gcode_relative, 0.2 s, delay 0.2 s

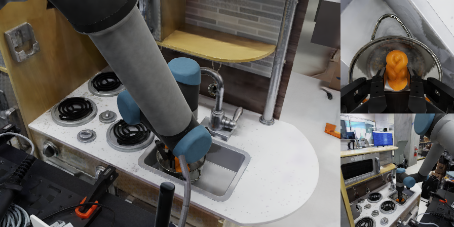R 623 -123 -27, 0 1 -100, -74 67 1, 35. Camera 21 -460 701, 66 40 -63, 52 -85 0

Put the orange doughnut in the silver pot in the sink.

G91 G1 X0.0 Y0.1 Z-1.6 A0.3 B-0.1 C-0.3 S0.0
